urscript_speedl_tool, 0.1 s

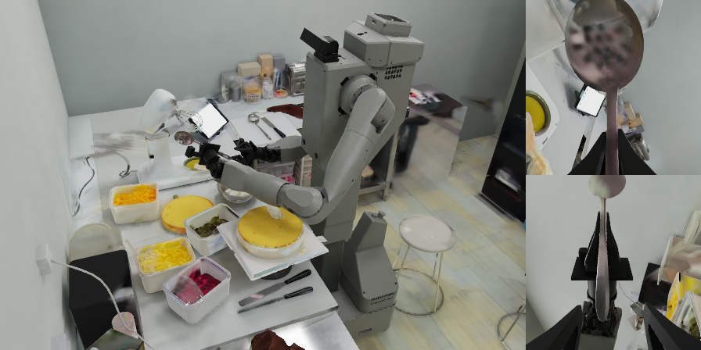R -125 1085 1754, -77 -34 -54, -35 93 -8, 48. L -259 1015 1713, -43 -3 90, 38 -91 15, 9. Camera 1321, 0 56 83, 100 0 0

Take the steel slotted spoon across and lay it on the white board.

speedl(in_tool([-0.076, 0.007, 0.057, 0.16, -0.05, 0.08]), a=5) # right
rq_move(116) # right
speedl(in_tool([0.000, 0.000, 0.000, 0.00, 0.00, 0.00]), a=5) # left
rq_move(255) # left
